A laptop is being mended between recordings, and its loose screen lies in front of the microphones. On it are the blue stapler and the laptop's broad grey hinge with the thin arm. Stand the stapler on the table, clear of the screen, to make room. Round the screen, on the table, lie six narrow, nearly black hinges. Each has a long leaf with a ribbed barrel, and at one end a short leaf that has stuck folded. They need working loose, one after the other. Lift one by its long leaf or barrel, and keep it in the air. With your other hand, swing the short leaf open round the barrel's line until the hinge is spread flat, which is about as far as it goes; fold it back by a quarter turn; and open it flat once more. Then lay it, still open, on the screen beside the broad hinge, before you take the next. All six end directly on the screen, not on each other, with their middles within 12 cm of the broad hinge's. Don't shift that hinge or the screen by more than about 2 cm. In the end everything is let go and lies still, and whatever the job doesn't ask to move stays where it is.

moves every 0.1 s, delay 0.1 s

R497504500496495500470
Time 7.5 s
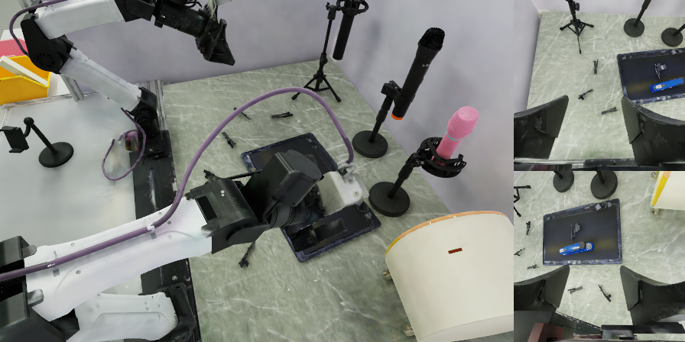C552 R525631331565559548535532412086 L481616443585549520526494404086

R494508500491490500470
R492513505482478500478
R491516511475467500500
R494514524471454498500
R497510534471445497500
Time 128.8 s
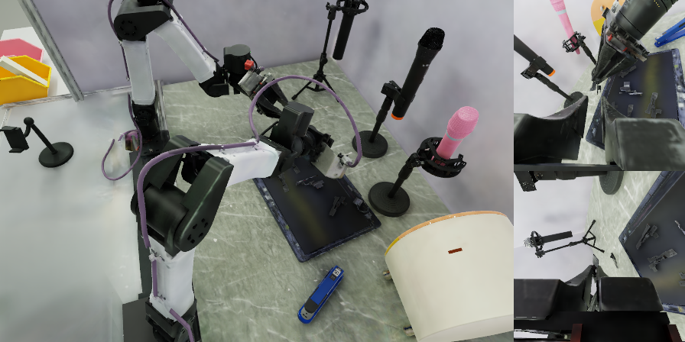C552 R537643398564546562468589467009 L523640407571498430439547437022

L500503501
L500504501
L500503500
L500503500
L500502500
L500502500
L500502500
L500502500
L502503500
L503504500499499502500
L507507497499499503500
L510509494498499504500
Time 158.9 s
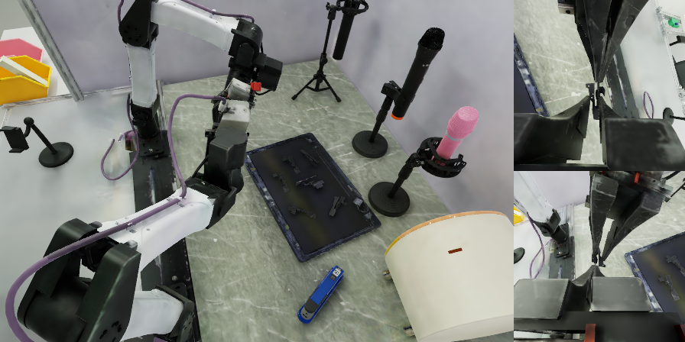C552 R474636381482521596597519514001 L475640386475548416411454500015

R492507494515468438500
R493510493514467437500
R493512492513467438500
R494513491512468439500
R497510492511472446500
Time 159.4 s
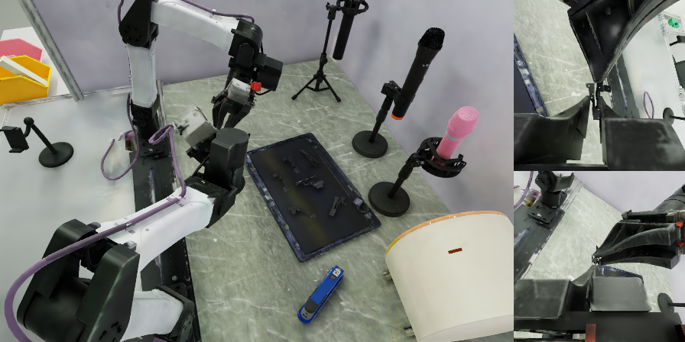C552 R473636380464524590574448544001 L475640386475548416411454500015

R498507494510475452500
R499503496507482466500
R499501498505487477500
R500500499502491487500
R500500500501494493500
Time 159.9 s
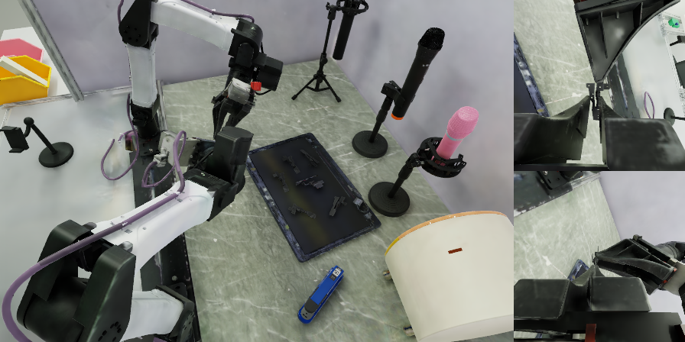C552 R472637380457534584530418549001 L475640385475548416411455501015

R500500500501496497500
R500500500501497499500
hold
hold
hold
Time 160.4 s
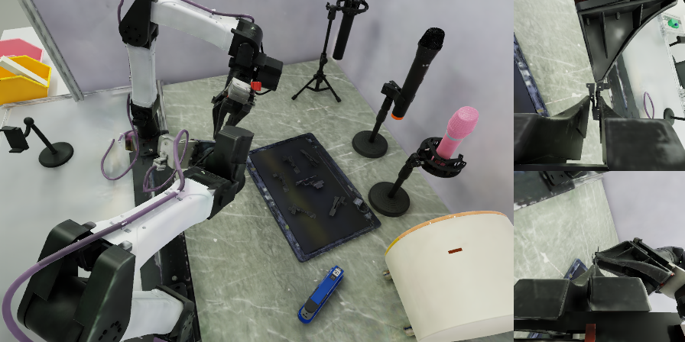C552 R472637379457536583525416549001 L475640385475548416411454500015

hold
hold
hold
hold
hold
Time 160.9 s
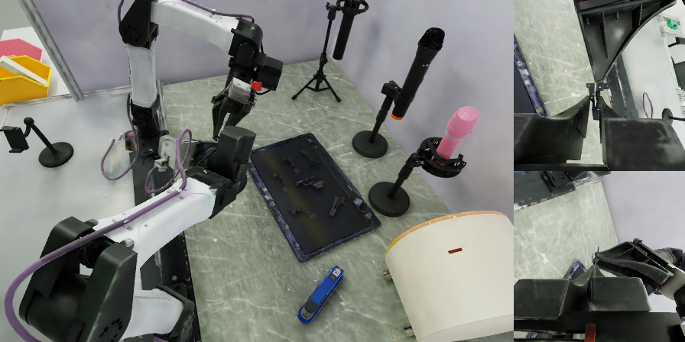C552 R472637379455535582524416549001 L475640386475548416412453500015

R497503498498499501522
R494505495497497501522
R495506486496496502518
R495507476494495504500 L499506506504501498490
R506504469492500506500 L500509508507501498490
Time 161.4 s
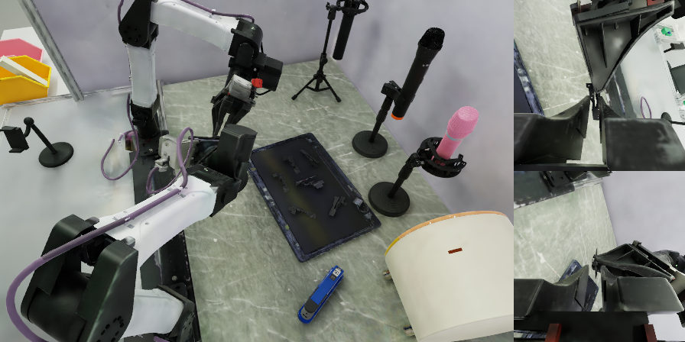C552 R473637379453536581521416549022 L475638383476543413412453502015

R516496466493506506500 L500510509507501498490
R526498465488517511500 L505516512512499499490
R530506466484525516500 L510521513516497500490
R535517462479536524500 L528531514525490501490
R542526458475546529500 L543540514532484503490
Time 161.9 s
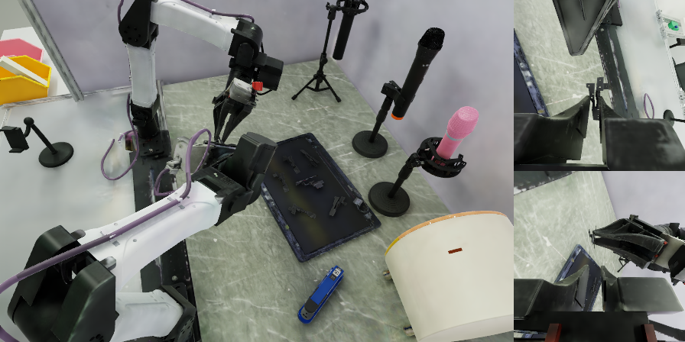C552 R485635370467539586537422550022 L477641386477551417412454496015

R546528449476554533522 L566547508537475503490
R546529443478559536522 L582553503539467502490
R543528438482562537516 L595552496536458499490
R539529434485564538500 L602547491532450495490
R532527435490561535500 L607537484524444489490
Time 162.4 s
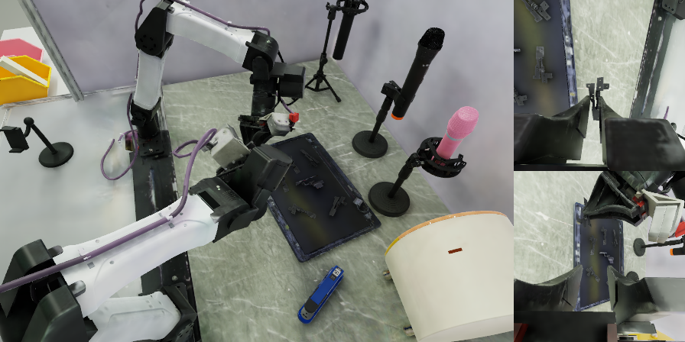C552 R503638356504550586580446527044 L498655384494578437418460458015

R526524436494559532500 L610529479518440485490
R517518446497547524500 L602521472509445483490
R509515454499538519500 L595516468503451481490
R501515468499525514500 L573517472499464484490
R497515477498516511500 L555519478498474486490
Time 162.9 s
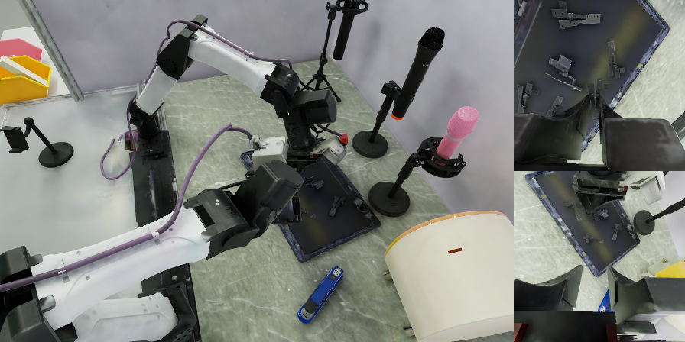C552 R515640338538558572592470475044 L531667371534585461452480414015

R493516484498510508500 L537522489498482490490
R492516486498507507500 L526525497499487493490
R492515488498506506500 L517524502500491495490
R492515488498506506500 L509527505502493498490
R491515489498505506500 L506525506503494499490
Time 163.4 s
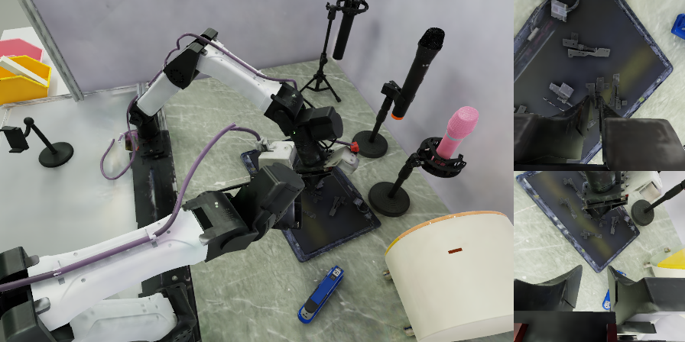C552 R515640337540558571592472471044 L536673368542583462460479411015

R491515489497505506500 L507520506503494498490
R493513490497504505500 L508515505502494497490
R495508493498503503500 L509512504502494497490
R498505496499502502500 L510510504502494497490
R499502498 L510509504502494497490
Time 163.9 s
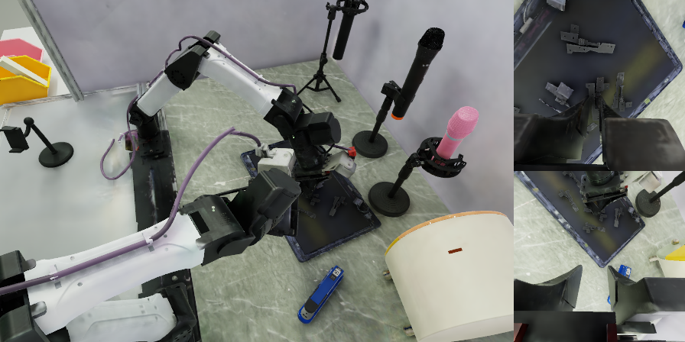C552 R513643334540562568592476468044 L535676368541584463461480410015

L509508504502495496514
L507507504501495497508
L502505503501497498522
L498502502500498499513
L498500502500499499511
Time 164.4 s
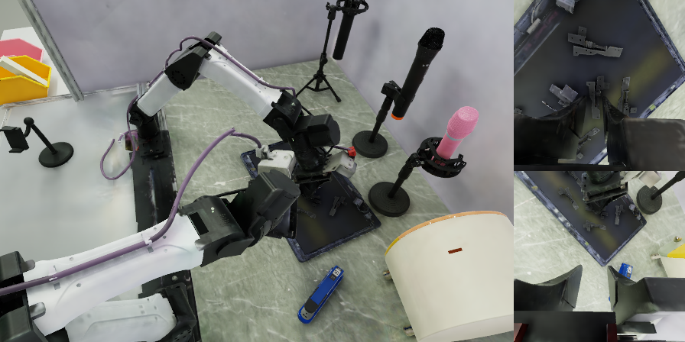C552 R513644334540562567592476467044 L537678369544583466464482408036

L498499501
L496499502
L495499503
L495499503
L494499503
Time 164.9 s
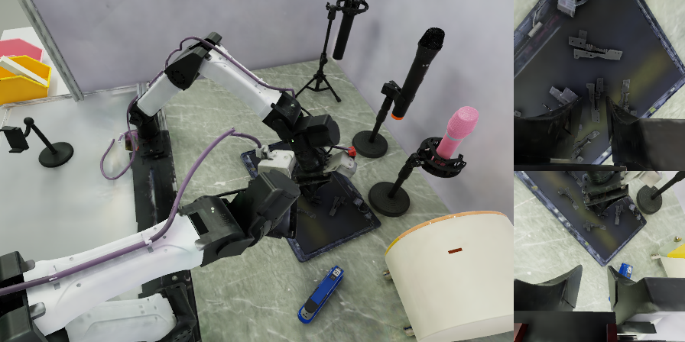C552 R513644334540562567592476467044 L538678369546582465464481409037

L495499503
L495499503
L495499503
L495499503
L495499502
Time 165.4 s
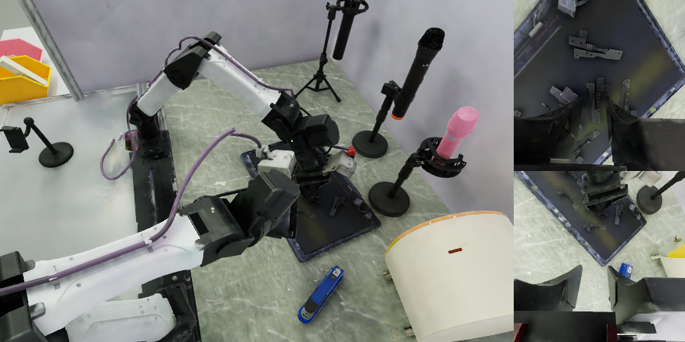C552 R513644334540562567592476467044 L538678369546582466464482408037

L496499502
L497499501
hold
hold
hold
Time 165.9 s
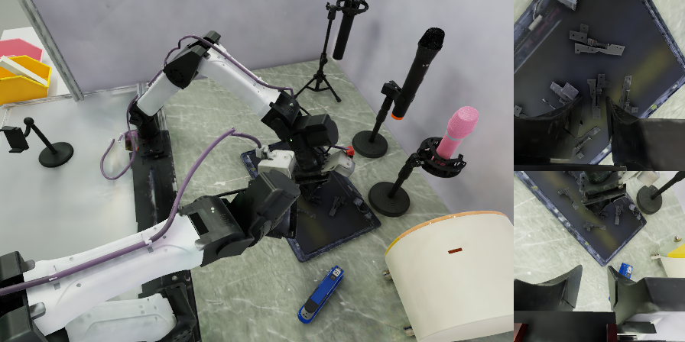C552 R513644334540562567592476467044 L536678370545583467465482408037

hold
L501499499
L501499499
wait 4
L496499501501500502500
L491499504502500505500
L491487504502500505500
L493475502502500504500
L502463499500500500500
L513451495498500494500
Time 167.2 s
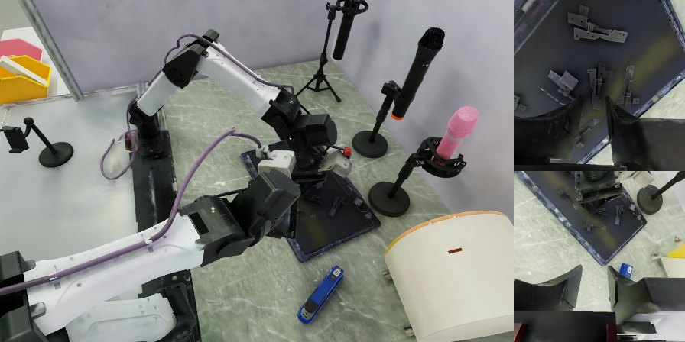C552 R513644334540562567592477467044 L532678372538587469466483408037

L519448499497499490500
L519450507497498488500
L513445529498495487500
L509441549499492486500
L500438573500487486500
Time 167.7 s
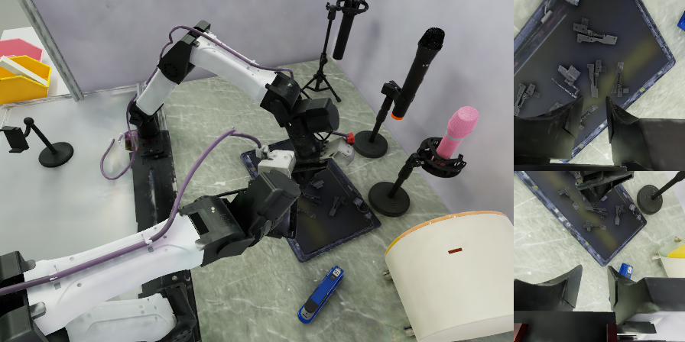C552 R513644334540562567592477467044 L531664375542585469467483407037

L497435587501485484500
L489440588503484484500
L483445583504485484500
L476455577505486484500
L470463574505486485500
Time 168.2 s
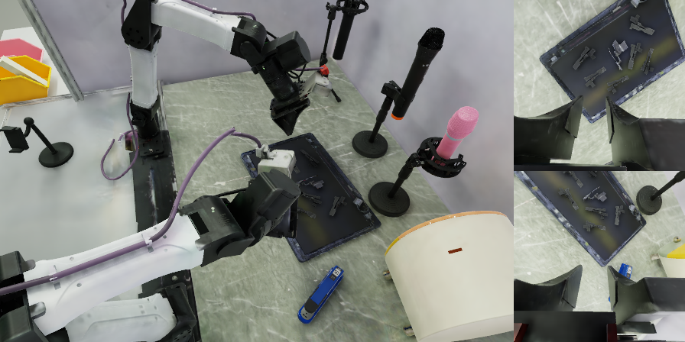C552 R513644334540562568592476467044 L520644408557580482487487402037

L466471569506486486500
L466475564506486486500
L474481551506489487500
L481486540505491489500
L496489526504495491500
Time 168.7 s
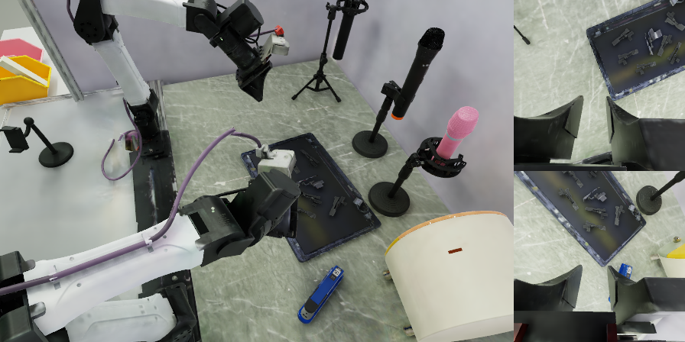C552 R513644334540562568592476467044 L500638429566575496504491400037

L505492517504497493500
L512493512503499494500
L514494510503499494500
L515493509503499494500
L515492508503499494500
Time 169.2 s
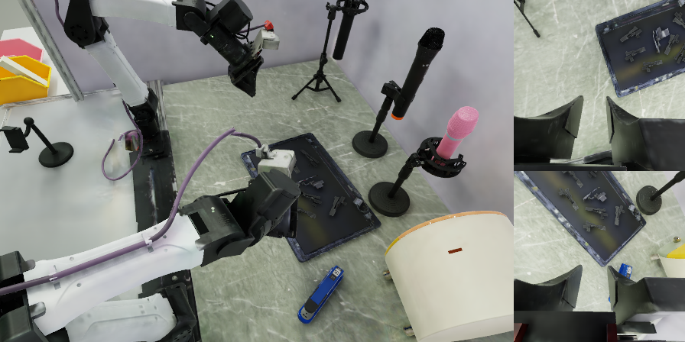C552 R513644334540562568592476467044 L498638432566575498506492401037

L515491508503499494500
L515491508503500494500
L514492507503500494500
L512493506502500495500
L509495504501500497500
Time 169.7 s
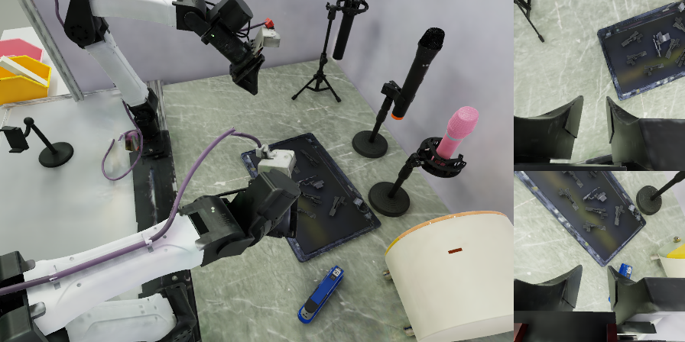C552 R513644334540562568592476467044 L500636433569572500506494400037

L506498502
L503499501
L502497499
L501496499
L500496499
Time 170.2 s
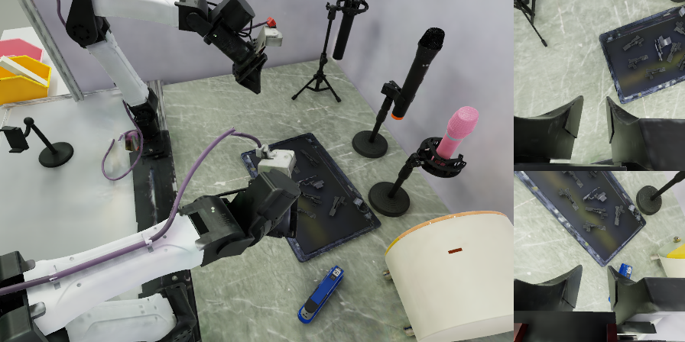C552 R513644334540562568592476467044 L501637434570572500506494400037

hold
hold
hold
hold
hold
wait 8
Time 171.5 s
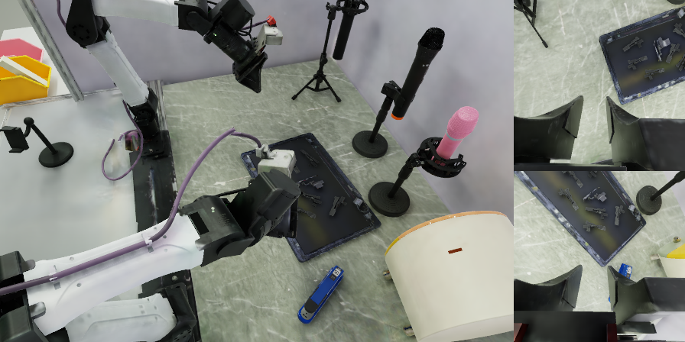C552 R513644334540562568592476467044 L501636434570571500506494400037

hold
hold
hold
hold
hold
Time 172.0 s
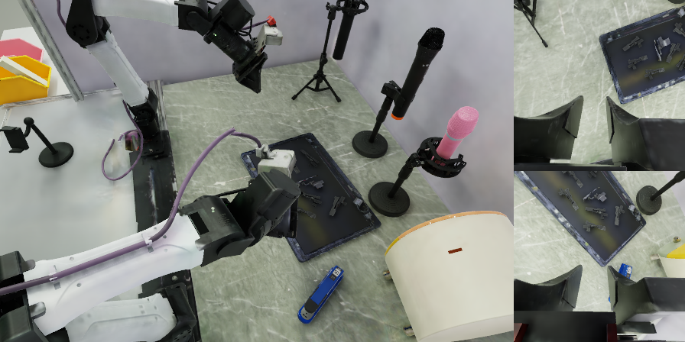C552 R513644334540562568592476467044 L501636434570572500506494400037

done
